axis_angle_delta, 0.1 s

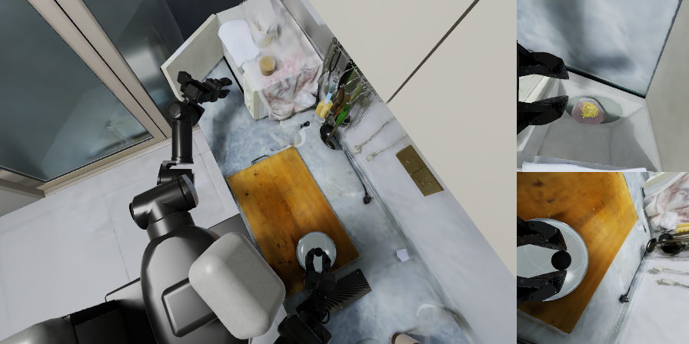R 373 -86 73, 55 56 -62, 71 -70 -1, 35. L 361 730 142, 66 35 -66, 59 31 75, 29. Camera 160 25 1118, 13 27 -95, 90 -45 0

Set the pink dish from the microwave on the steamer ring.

right position: 0.0 0.0 0.0; rotation: 0.88 -0.29 -0.36 0.1; gripper: 2.4
left position: 3.7 0.5 -0.1; rotation: -0.56 0.79 0.23 2.5; gripper: 2.8
